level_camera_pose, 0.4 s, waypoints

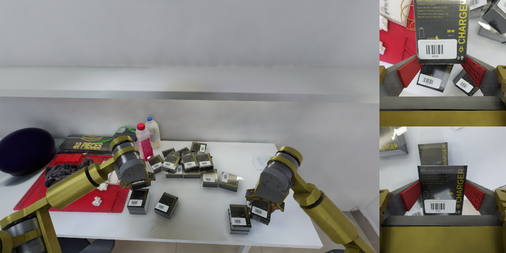R 284 712 368, 6 99 13, 91 0 -42, 71. L -224 707 462, -7 97 24, 96 0 28, 71. Base. Camera 805, 0 63 78, 100 1 0
R571678342506599513591500458071 L444677365493597524596500528071 B500500500

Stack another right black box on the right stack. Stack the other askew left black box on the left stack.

R564678340505599513595499470029 L443677359496597524599500517030
